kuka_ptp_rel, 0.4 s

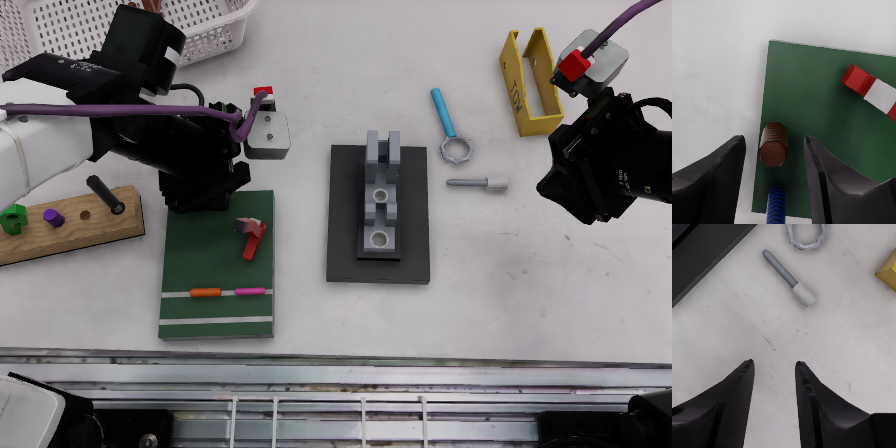R joints 11 61 48 -37 -24 -25, 257 -200 151, 51 49 -71, 70 -71 1, 26. L joints -18 91 59 -42 28 58, 283 158 63, 9 -52 -85, -99 -17 0, 38. Camera -3 17 690, 36 1 -93, 1 -100 -1

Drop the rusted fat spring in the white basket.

R: GRIP(25.5)
L: PTP_REL {A1 0.07, A2 -0.05, A3 -0.10, A4 0.15, A5 0.03, A6 -0.11}
L: GRIP(7.8)
